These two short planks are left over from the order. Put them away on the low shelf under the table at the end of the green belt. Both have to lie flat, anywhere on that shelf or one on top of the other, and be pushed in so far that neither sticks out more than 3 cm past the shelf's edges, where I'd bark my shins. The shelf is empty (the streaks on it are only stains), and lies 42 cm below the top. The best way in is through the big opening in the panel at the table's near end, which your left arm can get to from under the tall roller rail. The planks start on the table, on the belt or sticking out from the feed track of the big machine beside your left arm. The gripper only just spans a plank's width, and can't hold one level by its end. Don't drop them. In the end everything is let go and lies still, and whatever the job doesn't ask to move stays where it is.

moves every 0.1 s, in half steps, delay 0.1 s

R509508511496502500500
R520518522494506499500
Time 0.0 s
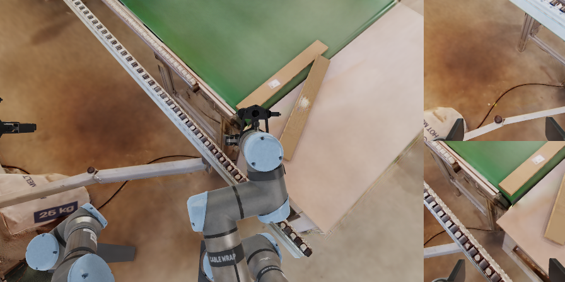C565 R533691339501587550600501496087 L351691350502588548600500496087

R544538547486512501500
R564554567480516500500
R589576595474522503500
R611596616467524505500
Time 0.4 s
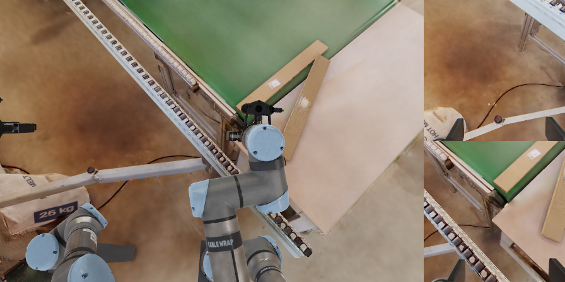C565 R537695343503589545600500492087 L351691350502588548600500496087

R627610633465524507500
R641620643463524508500
R648628647465522511500
R652630650467522513500
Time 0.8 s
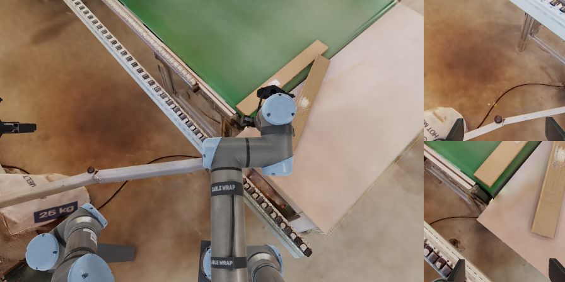C565 R551707358505595532598500482087 L351691350502588548600500496087

R652634650470520515500
R654634650472518517500
R654636648476516518500
R654638648478516518500
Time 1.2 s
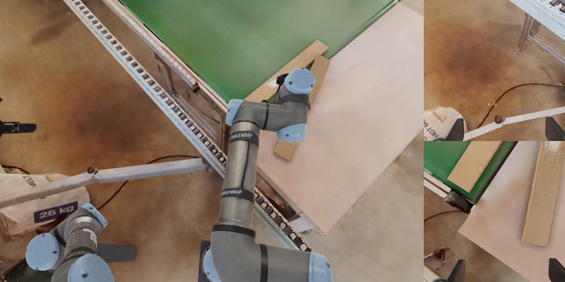C565 R569722377502598519596503474087 L351691350502588548600500496087

R652640646480514518500
R652640646482514518500
R652642644486514519500
R652644644488514519500
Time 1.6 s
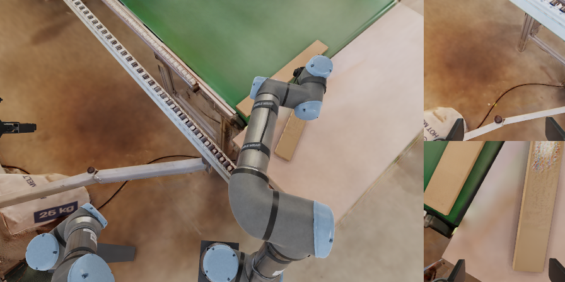C565 R587738395495599510594508468087 L351691350502588548600500496087

R651644642492514517500
R651646642494512518500
R649646637499512514500
R647646635503512514500
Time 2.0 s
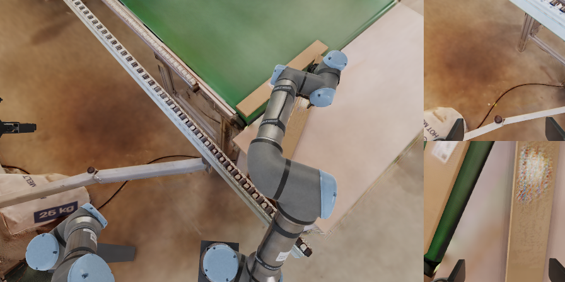C565 R605755412488599507592513462087 L351691350502588548600500496087

R635636622505510511500
R624624611507510509500
R598602586508508505500
R578582568508506503500
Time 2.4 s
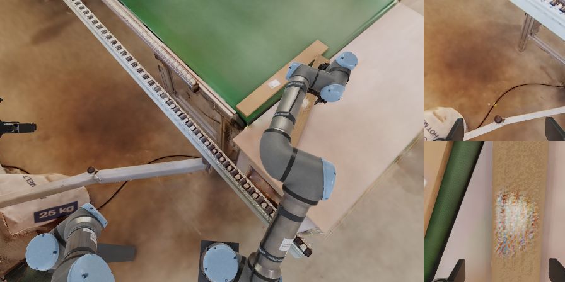C565 R622771428484598509589518458087 L351691350502588548600500496087

R550556543506504503500
R532534525
R517520512
R508510505
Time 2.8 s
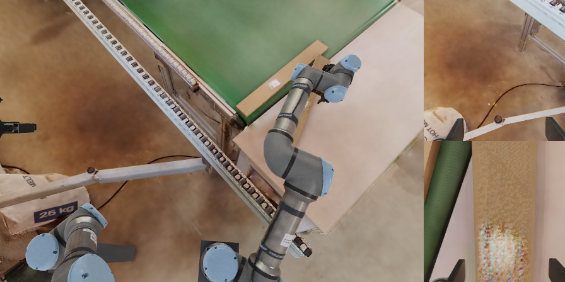C565 R629778434483598512588520457087 L351691350502588548600500496087

R504506502
R502504500
hold
hold
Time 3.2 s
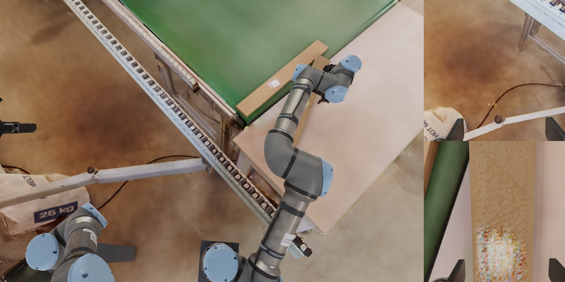C565 R630779435483598512588521457087 L351691350502588548600500496087

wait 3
R496516502
R491532505
R487548509
R483558510
R483562510
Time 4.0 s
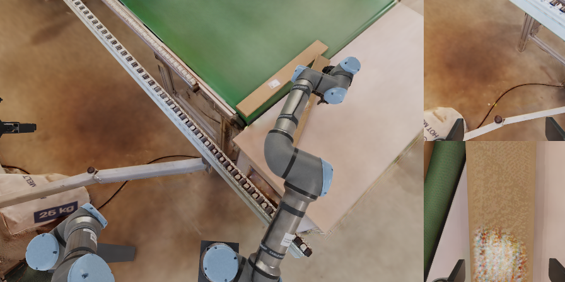C565 R629782435483598512588521457087 L351691350502588548600500496087

R485560509
R487556509
R487552509
R491538507
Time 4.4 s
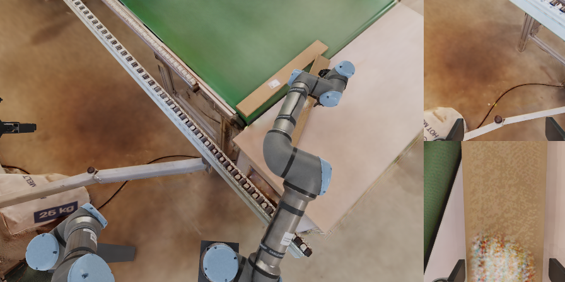C565 R628789436483598512588521457087 L351691350502588548600500496087

R493526505
R496516504500498500460
R496508502500498500460
R496504502500498500460
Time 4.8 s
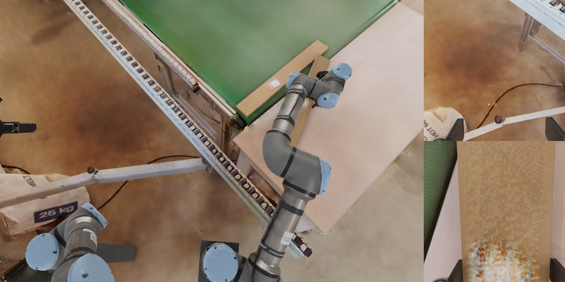C565 R627793437483598512588521457087 L351691350502588548600500496087

hold
R496486500500500500460
R496472498500500500460
R491442491495500493460
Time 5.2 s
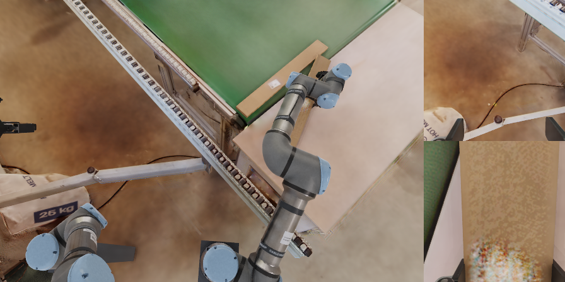C565 R627793437483598512588521457082 L351691350502588548600500496087

R485412484491500489490
R480386478486500479490
R473372471481500472490
R473384471481500470490
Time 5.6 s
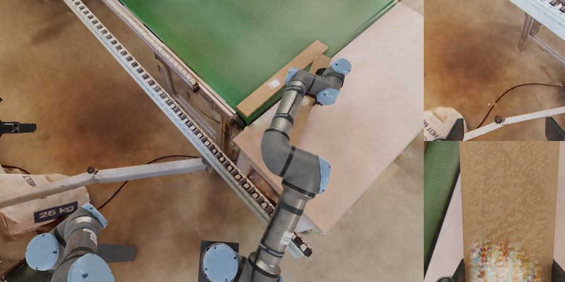C565 R625786435487599508589516457082 L351691350502588548600500496087

R477398474483500472490
R484426480488502481490
R489448487493502487490
R495466493497502492490
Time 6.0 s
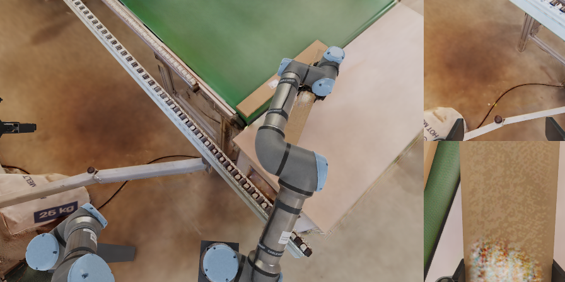C565 R622775432497600501590503456082 L351691350502588548600500496087

R498478496
R500484498
R500486500
R500488500
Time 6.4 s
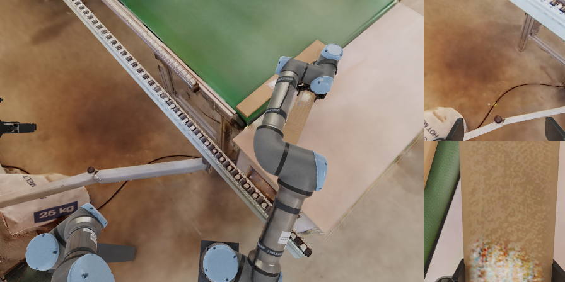C565 R622773431500600500590500456082 L351691350502588548600500496087

R500490502
R500494500
hold
hold
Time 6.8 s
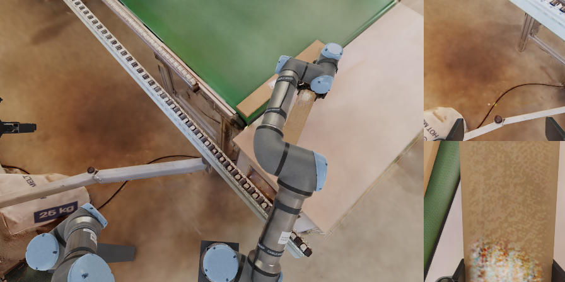C565 R622771431500600500589500455082 L351691350502588548600500496087

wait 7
R496488500 L510508497498508500500
R492472497 L519514492498514500500
R471440491 L542530484496530500500
R451410485500504502490 L561542476494544497500
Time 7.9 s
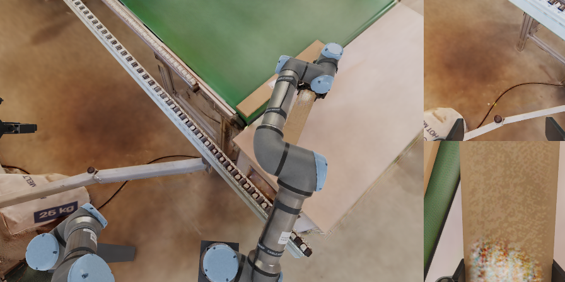C565 R621770431500600499590500455082 L352692350504588548600500493087

R409388469498510502490 L586562464494564495500
R374384449496518504490 L607576454495578493500
R340394430496526502490 L624588444497592490500
R315404417494532501490 L635596439499600488500
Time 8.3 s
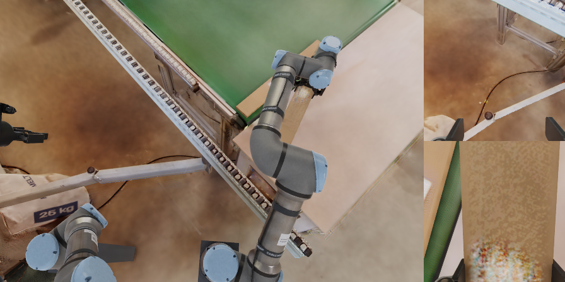C565 R612759428499600499588500452082 L361699346516589543595498470087

R300422406496534502490 L641600434502604484500
R291436399496538500490 L644600430506608480500
R286452392498538500490 L644600426510608477500
R284462390498540500490 L642600424513608473500
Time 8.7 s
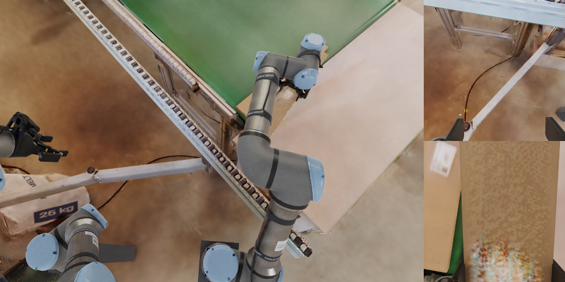C565 R589749417498600496580499440082 L378711338537587532574493433087

R284472388500540498490 L638598421517606472500
R284480386500540498490 L635596421521604470500
R284486384502538496490 L622586428521594470500
R287492382502538496490 L607576434523584470500
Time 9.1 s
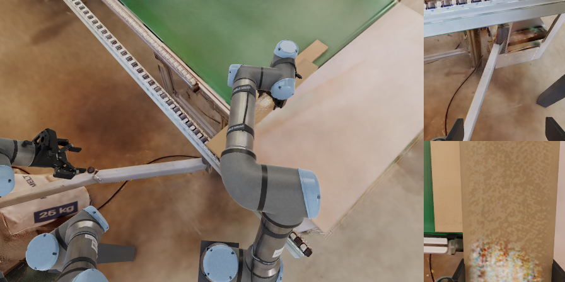C565 R563745404498600496569498428082 L394722329558580515536492407087

R287496380502538496490 L586560446519566476500
R289498378502538496490 L567546456516552479500
R289502378502538496490 L545530470512534485500
R291502377502536496490 L528520481507520491500
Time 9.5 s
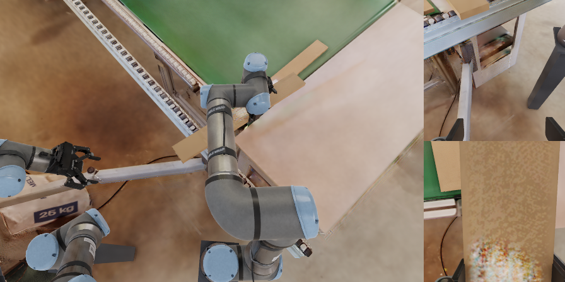C565 R537745389499600497557498418082 L405730322568573502506498400087

R291506377502536496490 L515510489505510494500
R291506375502534496490 L507506495502506498500
R294508373502534496490 L504504496
R294508373504534496490 L502502498
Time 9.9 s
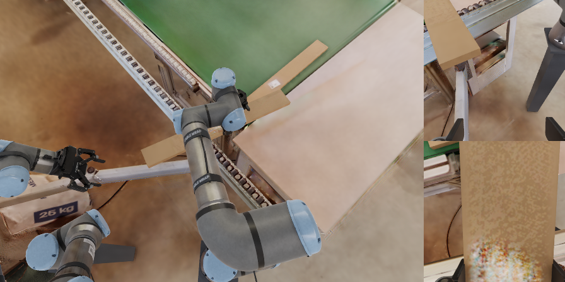C565 R511745375500600497544497410082 L408732321571571500499500400087

R294510371504534496490
R296510369504534496490
R296510367502532498490
R296510367502532498490
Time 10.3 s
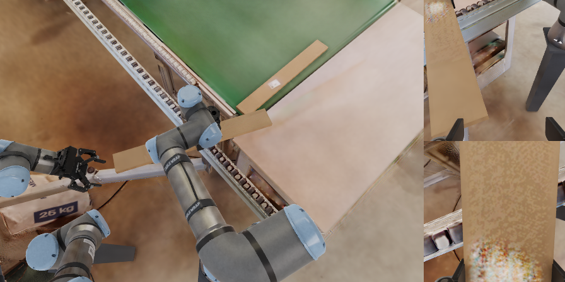C565 R486746359501600498530498405082 L408732321571571499498500400087

R296508365502532500490
R296508365502532500490
R301506364502532502490
R303506364502532502490
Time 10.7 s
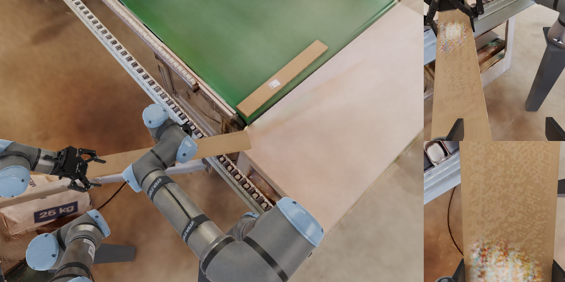C565 R462748343502600499517498402082 L408732321570571499498500400087

R319504375502530502490
R337504385502526504490
R368502408502522504490
R395502425502516502490
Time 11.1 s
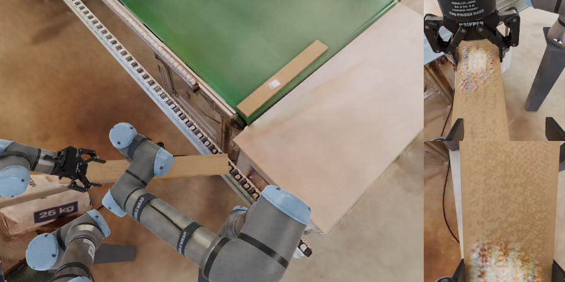C565 R440748328501600499505499400082 L408732321570571499499500400087

R431500451502510502490
R455498471502506502490
R473498485
R484498494
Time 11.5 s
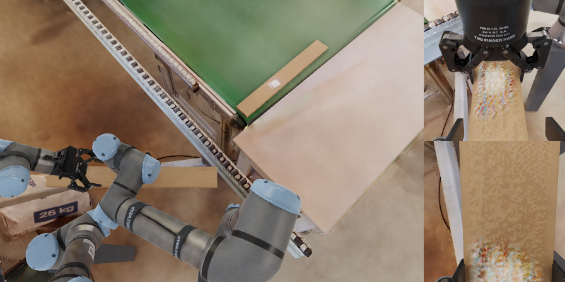C565 R430749321500600499500499400082 L408732321570571499499500400087

R490498499
R494498499
R496498502
hold
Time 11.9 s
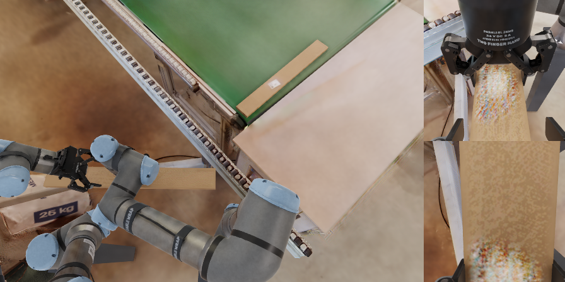C565 R429749320500600500499500400082 L408732321570571499499500400087

hold
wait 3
L508514503
L516530504
L526548505
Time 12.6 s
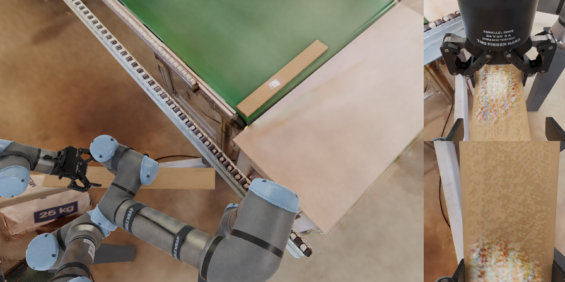C565 R429749321499600500499500400082 L408732321570571499499501400087

L532564505498502500500
L534568503
L532568503
L530564501
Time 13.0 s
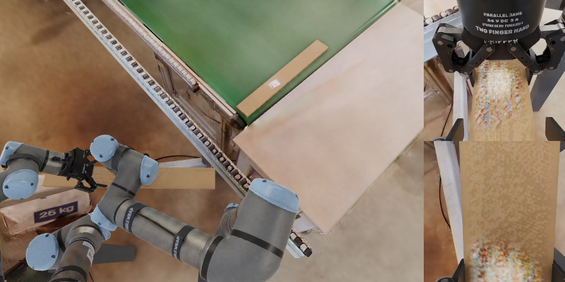C565 R429749321499600500499500400082 L412739322570571499498500400087

L528562499
L526558499
L524556498
L518542498
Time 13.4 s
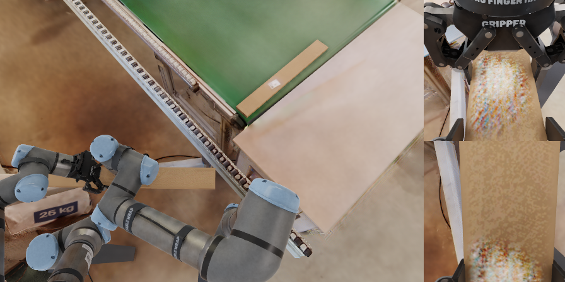C565 R429749321499600500499500400082 L415746322570571499498500400087

L512530497
L508516499500500500460
L504508498500500500460
L502504498500500500460
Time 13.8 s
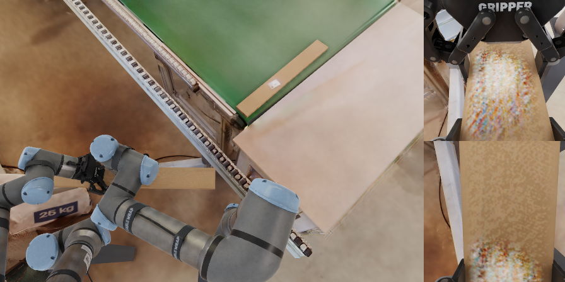C565 R429749321499600500499500400082 L417750322570571499498500400087

L502504498
L502502498500500500460
L502502498500500500460
L500502500500500500460
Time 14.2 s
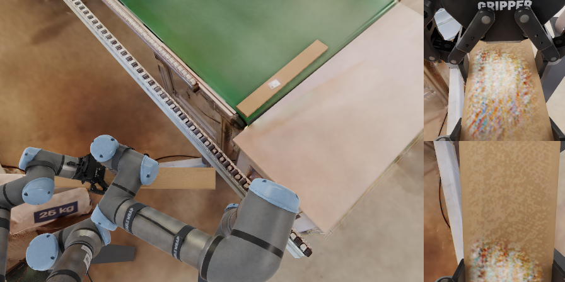C565 R429749321500600500499500400082 L417750322570571499498500400082

L500500500
hold
R498498500500500500514
R498498500500500500506
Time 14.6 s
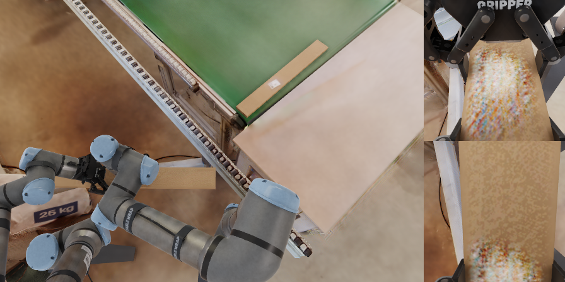C565 R429749321500600500499500400082 L417750322570571499498500400082

R498498500500500500506
R498498500500500500506
R498482500500500500506
R500468500
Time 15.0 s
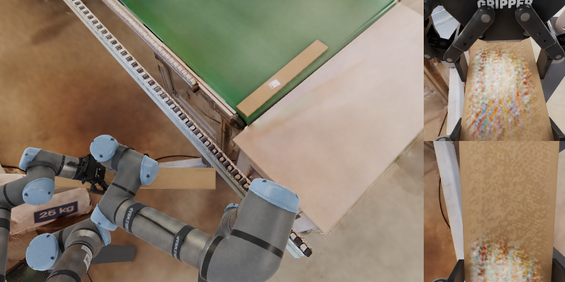C565 R429748321499600500499500400087 L417751322570571499498500400082

R508442499
R516418500
R550396501
R580382504
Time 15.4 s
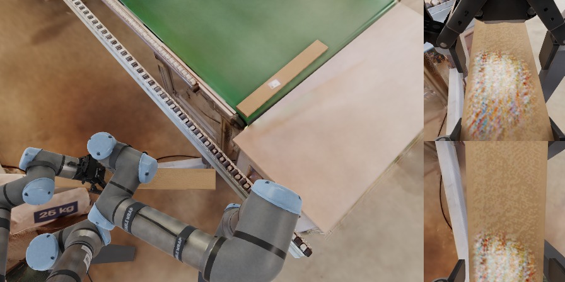C565 R429743320499600500499500400087 L417751321570571498498500400082

R620380522500488500500
R653384541500478500500
R673396563500466500500
R685410581500456500500
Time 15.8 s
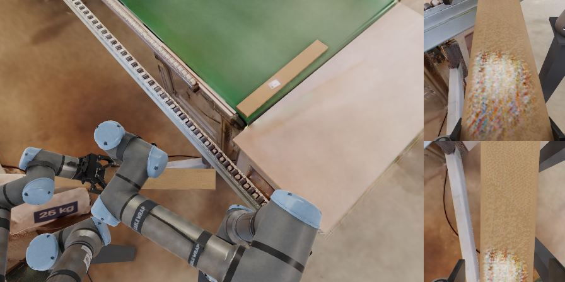C565 R442728323499600500503500400087 L417750321570571499498500400082

R686420589500452498500
R686428593500450498500
R668438587500454498500
R653446580500458500500
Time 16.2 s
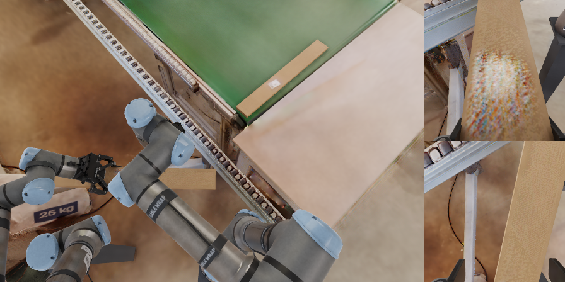C565 R463718333500600500522500402087 L417750322570571499498500400082

R622458564500466500500
R598470550500472500500
R565480533500482500500
R540488520500488500500
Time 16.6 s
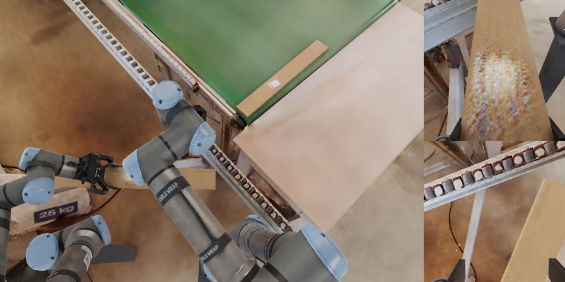C565 R479713342500600500537500407087 L417750322570571499498500400082

R521494510
R512498505
R506500503
R504502502
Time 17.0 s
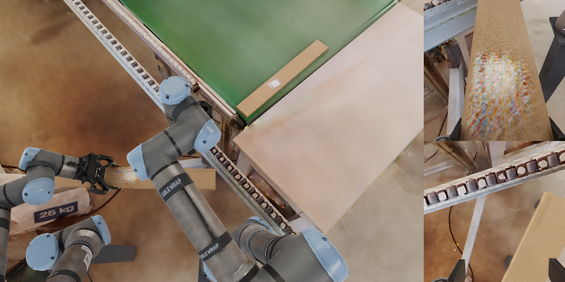C565 R482711343499600500540500408087 L417750322570571499498500400082

hold
hold
hold
hold
